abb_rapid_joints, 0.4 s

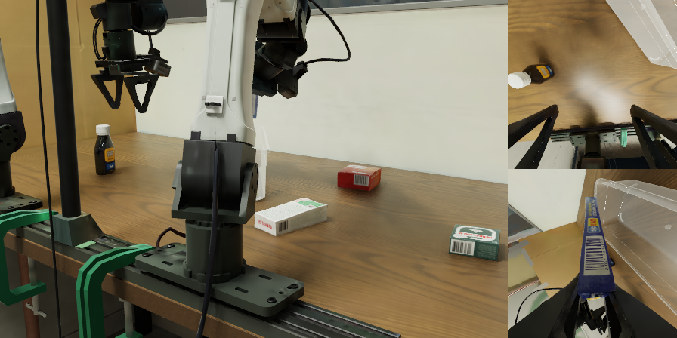R joints 23 105 77 -7 -43 79, 415 49 209, 28 86 -43, -40 -30 -87, 27. L joints -8 84 74 -74 1 1, 264 213 170, 8 -1 -100, -14 -99 0, 95. Camera -391 -601 271, 78 59 -22, 60 -80 0
T_ROB_R: MoveAbsJ [23.5,105.4,76.9,-6.5,-42.7,79.3], vmax, fine, tool0;
T_ROB_R: g_MoveTo 27.1;
T_ROB_L: MoveAbsJ [-8.2,83.9,73.5,-73.9,0.8,0.7], vmax, fine, tool0;
T_ROB_L: g_MoveTo 94.8;

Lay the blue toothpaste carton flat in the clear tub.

T_ROB_R: MoveAbsJ [23.6,110.1,81.8,-10.6,-41.8,77.6], vmax, fine, tool0;
T_ROB_R: g_MoveTo 13.6;
T_ROB_L: MoveAbsJ [-8.2,83.9,73.7,-73.9,0.8,0.7], vmax, fine, tool0;
